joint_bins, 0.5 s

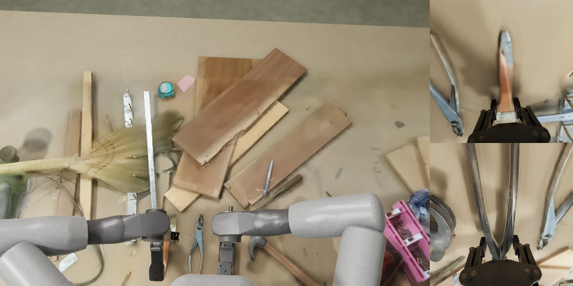R joints 99 14 -122 -106 -9 5 58, 332 -13 30, 17 1 -98, -1 100 1, 47. L joints -100 51 128 -123 23 -12 -60, 299 183 16, 6 0 -100, -3 100 0, 31. Camera 67 12 1170, 46 3 -89, 7 -100 0

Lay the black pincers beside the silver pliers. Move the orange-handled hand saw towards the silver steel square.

125 126 126 130 125 130 126 211 129 128 127 128 128 128 127 111
